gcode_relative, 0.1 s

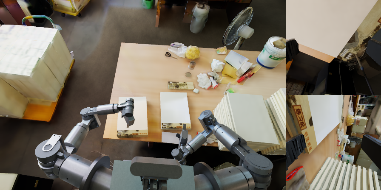R 393 -268 144, 92 -17 -35, 36 2 93, 80. L 410 215 165, -11 17 -98, -85 -53 0, 96. Camera -85 42 1425, 52 3 -85, 7 -100 1

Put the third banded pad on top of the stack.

M2
